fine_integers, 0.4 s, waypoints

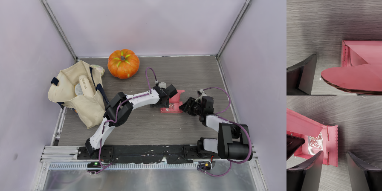R 271 -237 30, 69 39 -61, -4 -82 -57, 45. L 301 -75 20, 46 1 -89, -2 -100 -2, 66. Camera -168 12 962, 50 1 -87, -1 -100 -2
27141,-23691,3035,-23899,3488,-9492,4537,30098,-7529,1971,-30393,370,-7382,6592

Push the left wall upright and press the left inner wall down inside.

28745,-22900,3435,-23759,3349,-9646,4638,30056,-7441,1338,-30381,468,-7436,6621
